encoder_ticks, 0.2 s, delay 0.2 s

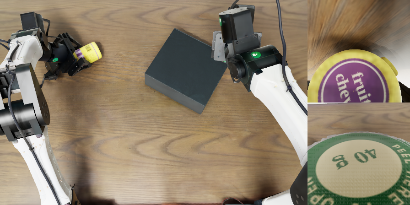R joints 18 95 76 -32 21 17, 439 -177 209, 67 -18 -72, -13 -98 12, 69. L joints 13 134 97 -40 38 -111, 494 260 32, 31 -56 -77, 87 50 -1, 72. Camera 22 39 913, 33 0 -94, -1 -100 0
2253,3126,2915,1681,2290,2236,69,2193,3575,3149,1597,2484,785,72

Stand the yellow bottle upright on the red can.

2406,3148,2790,1915,2567,2377,64,2193,3575,3149,1597,2483,784,55
